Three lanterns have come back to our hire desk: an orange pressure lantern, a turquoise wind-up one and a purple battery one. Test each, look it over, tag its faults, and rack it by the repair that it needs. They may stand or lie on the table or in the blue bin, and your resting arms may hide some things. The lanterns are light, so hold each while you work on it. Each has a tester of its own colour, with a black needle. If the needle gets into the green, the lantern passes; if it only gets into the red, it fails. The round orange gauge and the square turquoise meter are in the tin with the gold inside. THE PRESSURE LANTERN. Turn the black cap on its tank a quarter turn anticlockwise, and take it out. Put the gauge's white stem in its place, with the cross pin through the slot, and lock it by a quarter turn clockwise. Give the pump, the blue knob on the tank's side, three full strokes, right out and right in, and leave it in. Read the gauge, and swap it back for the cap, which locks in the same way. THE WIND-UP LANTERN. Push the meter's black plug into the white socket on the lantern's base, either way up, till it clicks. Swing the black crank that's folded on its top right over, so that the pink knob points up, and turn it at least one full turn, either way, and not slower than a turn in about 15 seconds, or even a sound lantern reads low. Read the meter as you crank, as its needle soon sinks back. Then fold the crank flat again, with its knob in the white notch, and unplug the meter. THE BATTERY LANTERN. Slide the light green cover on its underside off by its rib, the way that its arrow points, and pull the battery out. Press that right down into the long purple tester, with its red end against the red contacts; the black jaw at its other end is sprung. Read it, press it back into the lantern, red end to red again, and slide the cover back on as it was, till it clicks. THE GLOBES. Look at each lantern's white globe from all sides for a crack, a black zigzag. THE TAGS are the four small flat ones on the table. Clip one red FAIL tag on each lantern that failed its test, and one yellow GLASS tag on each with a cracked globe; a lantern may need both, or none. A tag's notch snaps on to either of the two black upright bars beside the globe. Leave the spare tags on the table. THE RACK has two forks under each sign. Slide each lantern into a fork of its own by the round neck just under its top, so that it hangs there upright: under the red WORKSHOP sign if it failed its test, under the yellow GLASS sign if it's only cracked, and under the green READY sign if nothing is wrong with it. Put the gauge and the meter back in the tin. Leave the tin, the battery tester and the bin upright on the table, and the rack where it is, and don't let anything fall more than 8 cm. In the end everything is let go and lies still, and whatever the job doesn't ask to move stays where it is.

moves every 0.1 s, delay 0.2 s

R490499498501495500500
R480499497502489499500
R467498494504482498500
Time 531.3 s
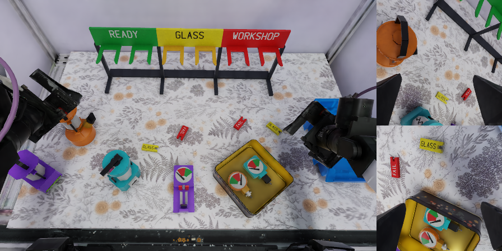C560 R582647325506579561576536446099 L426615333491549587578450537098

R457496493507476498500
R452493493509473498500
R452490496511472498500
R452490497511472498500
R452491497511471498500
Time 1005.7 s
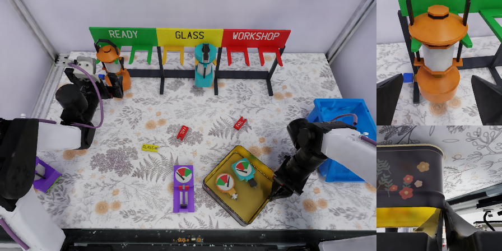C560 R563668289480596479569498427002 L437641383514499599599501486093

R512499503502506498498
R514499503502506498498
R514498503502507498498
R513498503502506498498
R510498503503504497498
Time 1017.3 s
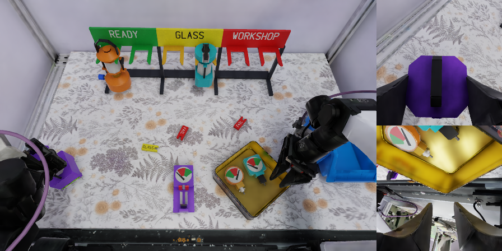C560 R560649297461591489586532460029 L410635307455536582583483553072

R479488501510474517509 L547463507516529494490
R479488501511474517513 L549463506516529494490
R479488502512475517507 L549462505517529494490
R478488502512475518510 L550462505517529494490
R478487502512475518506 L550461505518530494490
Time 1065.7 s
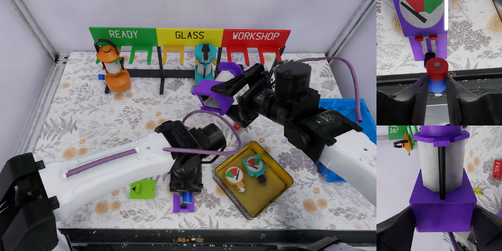C560 R522617340449546572543587475068 L502658290506600505600494495025

L489509496494495506490
L489508497494496505490
L489508497494496505490
L489508497494496505490
L490507496495497505490
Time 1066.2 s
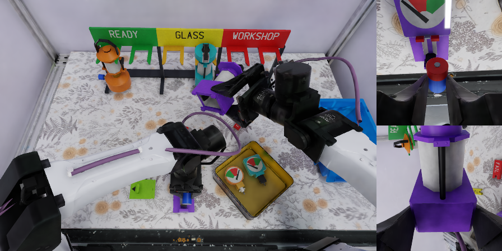C560 R522617340449546572543587475068 L502660290505600504600495497025

L491505495496498505490
L494502495497499503490
L496500496
L498500498
hold
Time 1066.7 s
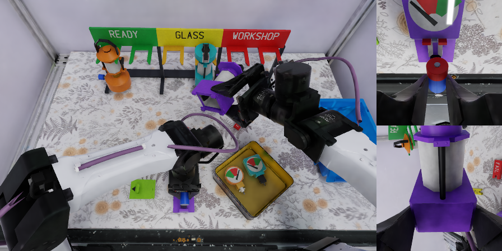C560 R522617340449546572543587475068 L500662289501600500600499500025

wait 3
L500502503
L500504505
L500506507
L500507507
L501506505
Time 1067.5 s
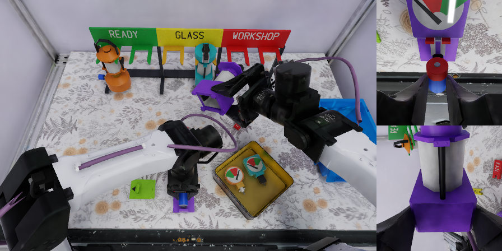C560 R522617340449546572543587475068 L499662289500600499600500501025

L502504504
L503502503
L504501503502502499490
L504501503502502499490
L503501503
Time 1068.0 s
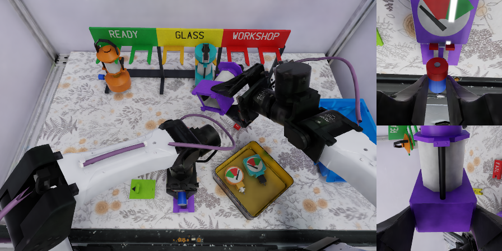C560 R522617340449546572543587475068 L498664290499600498600501502025

L503500503
L502500502
hold
hold
hold
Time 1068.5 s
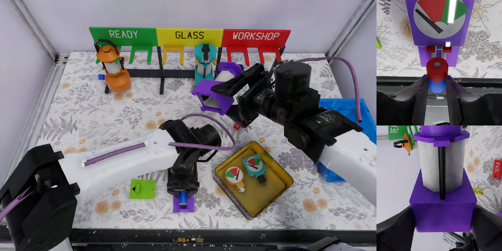C560 R522617340449546572543587475068 L499664290500600499600500501025

hold
L500501500500500501490
L499504500499500502490
L499505500
L499504500
L499502499
hold
L500503500500500500490
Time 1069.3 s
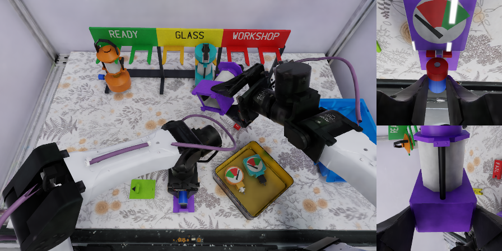C560 R522617340449546572543587475068 L499666291499600499600501500025

L502506500501501499490
L502506500
L500505500
L499504499
L499504499
L499504499
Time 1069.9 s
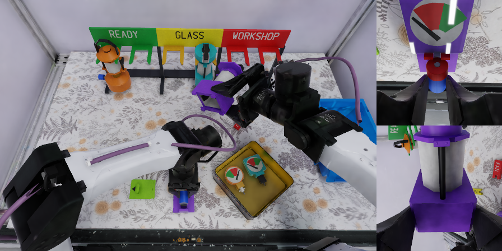C560 R522617340449546572543587475068 L499666291500600499600500500025

L499503499
L500503500
L500502500
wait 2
L500502500
L500503500
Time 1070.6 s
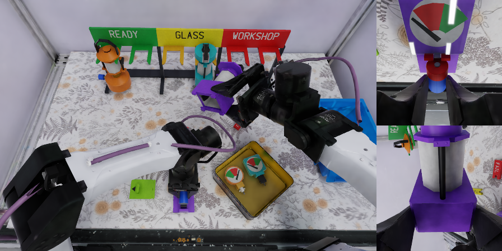C560 R522617340449546572543587475068 L499667291500600499600500500025

L498509499
L496514499499500502490
L495517499499500503490
L494517498499500504490
L492517498499500505490
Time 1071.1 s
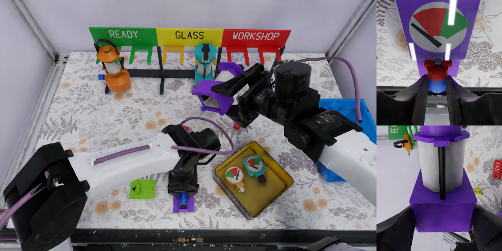C560 R522617340449546572543587475068 L499670291500600500600500500025

L490517499500500506490
L490517499500500506490
L490517500500500505490
L490517500500500505490
L490517500500500505490
L490517500500500506490
L490517500500500506490
L493512501501500504490
L496508503501500502490
L498504503502499501490
L500501504502499500490
L500501504
L500501504
L500501504
L500501504
L500501504
L500501504
L500501504
L500501504
L500500501501500500490
L500499499500500500490
L500499499500500500514
L500499499500500500507
L500499499500500500506
L500498499
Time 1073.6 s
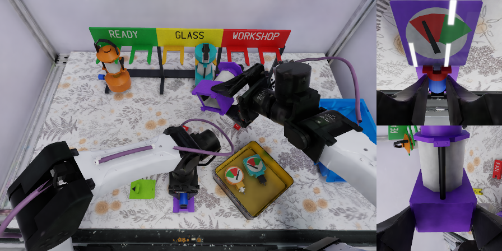C560 R522617340449546572543587475068 L499671291500600500600500500029

L500498499
L500498499
L500498499
L500498499
L500498499
L500498499
L500498499
L501498500
L501498500
L501498500
L502498501
L502498501
L502498501
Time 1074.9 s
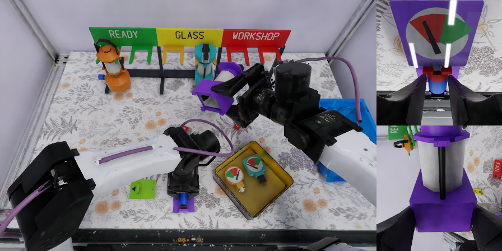C560 R522617340449546572543587475068 L499671291500600500600500500032

L502498501
L502498501
L502498501
L502499501
L501499501
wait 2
L501499501500500500469
L501499501500500500469
L501499500500500500476
L501500500500500500476
L501500501500500500476
L501484500
L500469500
L501458502502504498490
